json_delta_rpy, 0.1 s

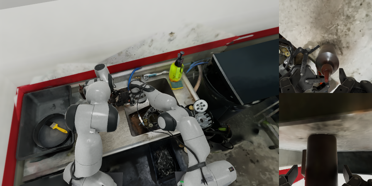R 647 275 64, -4 92 -38, -100 -4 1, 90. L 637 263 160, 5 -7 -100, 52 85 -3, 80. Camera -93 42 1256, 56 0 -83, -2 -100 -1

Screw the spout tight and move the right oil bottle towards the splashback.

{"left": {"position": {"x": 0.0, "y": 0.2, "z": -0.5}, "rotation": {"roll": -0.1, "pitch": -0.2, "yaw": -0.1}}}
